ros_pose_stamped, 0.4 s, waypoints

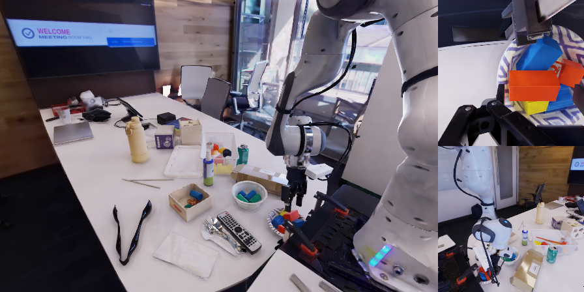R 286 -96 80, -25 22 -94, 6 98 21, 76. Camera 33 536 657, 65 -61 -46, -67 -74 2
pose: {position: {x: 0.2859, y: -0.0964, z: 0.0796}, orientation: {x: -0.014, y: -0.986, z: -0.109, w: 0.129}}
gripper: {position: 0.0758}

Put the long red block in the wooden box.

pose: {position: {x: 0.2829, y: -0.0945, z: 0.0598}, orientation: {x: -0.013, y: -0.985, z: -0.110, w: 0.129}}
gripper: {position: 0.0760}
